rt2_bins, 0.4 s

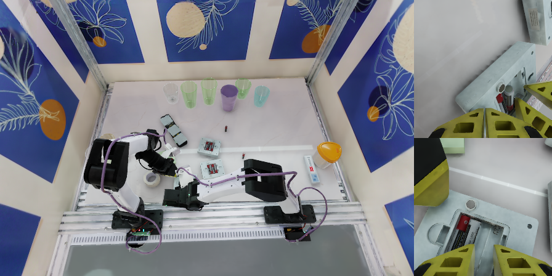R 138 106 38, 65 15 -75, 28 -96 5, 14. L 176 160 39, -27 -60 -75, -32 -68 66, 0. Camera -203 24 971, 52 -1 -86, -3 -100 -1

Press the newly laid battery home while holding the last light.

0 128 128 128 128 129 129 220 128 128 128 128 128 128 255
